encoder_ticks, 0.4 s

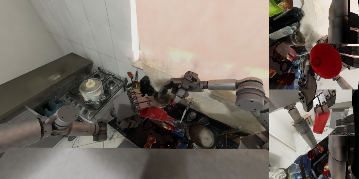R joints 142 -64 48 105 54 -66 -116, 334 -206 468, -77 50 -39, -43 4 90, 107, tips -103 -22 158, -169 -135 148, -148 -159 148, -51 -80 42, -34 -101 42. L joints -133 -115 54 27 96 -94 10, 290 -57 416, 28 -72 -64, 66 -34 67, 69, tips -106 40 152, -144 126 142, -116 141 145, -46 83 41, -29 103 40. Torso joints 121. Base. Camera 36 1 894, 66 1 -75, 1 -100 -1
3661,1325,2591,3238,2664,1292,729,107,-103,-22,158,-169,-135,148,-148,-159,148,-51,-80,42,-34,-101,42,539,743,2657,2357,3144,978,2164,69,-106,40,152,-144,126,142,-116,141,145,-46,83,41,-29,103,40,121,0,0,2048

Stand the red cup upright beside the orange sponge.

3662,1362,2622,3269,2702,1268,723,105,-104,-22,158,-169,-135,148,-148,-159,148,-51,-80,42,-35,-101,42,517,766,2612,2399,3205,1037,2181,62,-106,39,152,-144,126,142,-116,141,145,-46,83,41,-29,103,40,121,0,0,2048
